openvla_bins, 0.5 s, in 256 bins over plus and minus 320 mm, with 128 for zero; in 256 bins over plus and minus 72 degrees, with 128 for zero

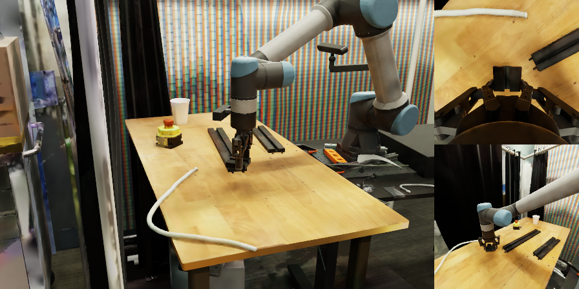R 76 49 1229, 0 94 33, 35 -31 88, 60. Camera 530, 0 -94 -33

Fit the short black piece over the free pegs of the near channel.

162 116 187 128 190 150 59
